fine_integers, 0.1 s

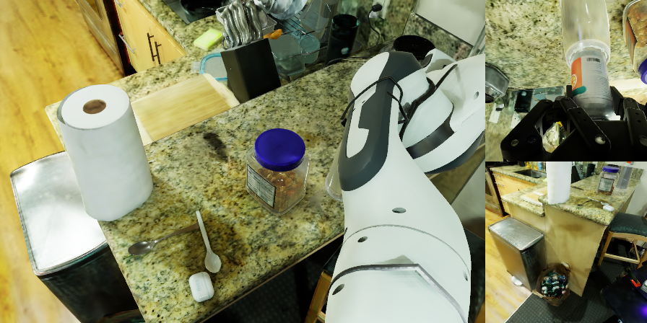R 730 -304 245, 62 17 -77, -27 96 0, 51. Camera 150 -5 825, 64 -4 -77, -7 -100 0
73002,-30376,24530,-3288,24247,1214,5096

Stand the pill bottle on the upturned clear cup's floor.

73001,-30376,24528,-3288,24247,1214,7253
